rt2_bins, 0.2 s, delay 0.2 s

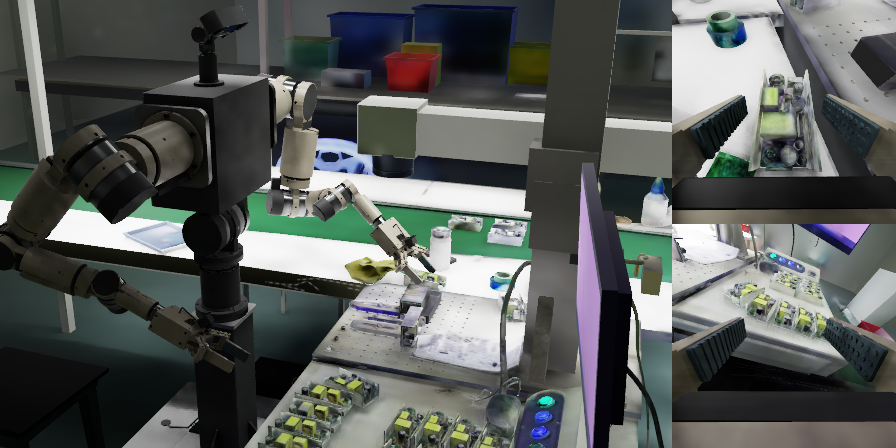R 286 -453 77, 93 -1 -38, 10 -95 29, 76. L 486 221 4, 75 -17 -64, -22 -97 0, 74. Camera 898 -1615 833, -32 88 -34, 94 34 0

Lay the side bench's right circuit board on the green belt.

0 128 128 128 128 128 128 0 128 129 128 128 128 128 144
